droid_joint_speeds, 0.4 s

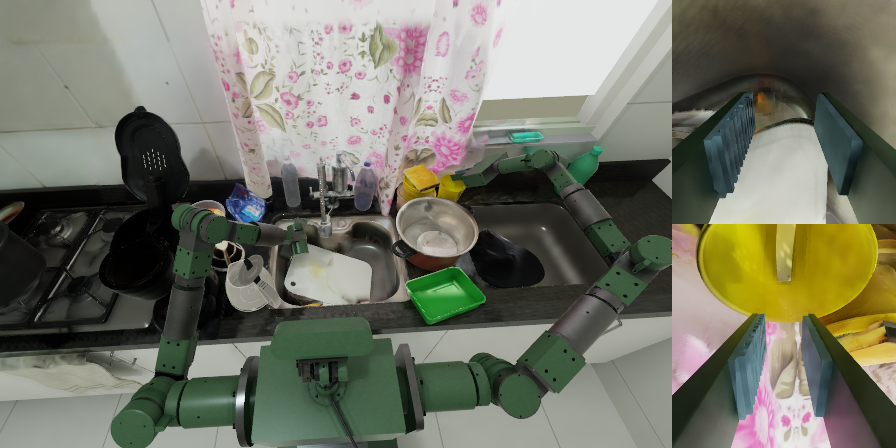R joints 31 39 -28 -62 134 57 143, 667 -489 392, 57 45 -69, -62 79 0, 22. L joints -44 106 62 -95 -122 35 -144, 581 138 134, 40 17 -90, 85 -43 30, 38. Camera -118 -23 1122, 63 -2 -78, -5 -100 -2

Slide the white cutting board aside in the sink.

[0.00, 0.00, 0.00, 0.00, 0.00, 0.00, 0.00, 0.75, 0.10, 0.09, 0.00, 0.07, 0.13, 0.10, -0.16, 0.55]
